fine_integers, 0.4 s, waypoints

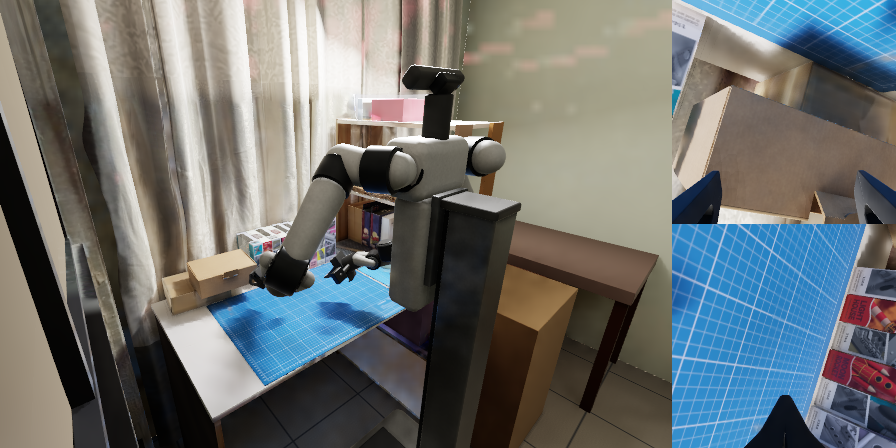R 370 5 99, 67 43 -60, 53 27 80, 0. L 492 216 121, 78 18 -59, -39 89 -25, 61. Camera -440 664 679, 71 -62 -34, -66 -76 0
36950,474,9871,12611,21520,11139,0,49183,21573,12113,-5851,21285,-528,6085

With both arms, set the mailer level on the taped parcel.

36977,456,9882,12607,21522,11139,0,49984,20890,12557,-5498,21087,-161,6084
